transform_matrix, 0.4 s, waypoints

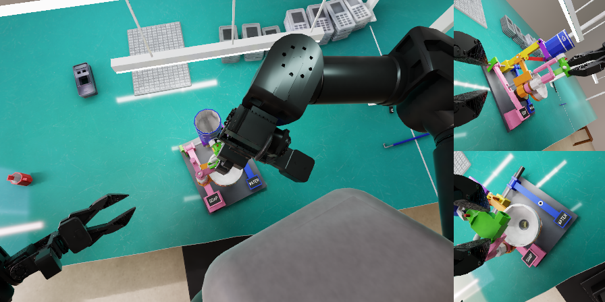R 325 21 246, 13 16 -98, -79 61 0, 40. L 275 301 151, 37 -89 -28, -85 -20 -48, 36. Camera 168 51 861, 27 -6 -96, -21 -98 0
right matrix: -0.596 -0.793 0.129 0.325 -0.776 0.610 0.163 0.021 -0.207 -0.003 -0.978 0.246; gripper: 0.040
left matrix: -0.371 -0.854 0.366 0.275 -0.413 -0.202 -0.888 0.301 0.832 -0.480 -0.278 0.151; gripper: 0.036

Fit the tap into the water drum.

right matrix: -0.590 -0.797 0.128 0.334 -0.781 0.604 0.162 0.021 -0.207 -0.004 -0.978 0.247; gripper: 0.000
left matrix: -0.370 -0.854 0.367 0.275 -0.412 -0.203 -0.888 0.301 0.833 -0.479 -0.277 0.151; gripper: 0.037
